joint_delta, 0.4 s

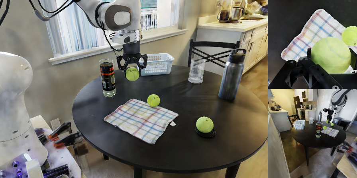R joints 32 0 -33 -134 3 136 125, 510 -3 188, 2 2 -100, 79 -61 0, 65. Camera 13 -577 505, 59 67 -46, 74 -67 -3

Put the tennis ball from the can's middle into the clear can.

R524446543543443402542460
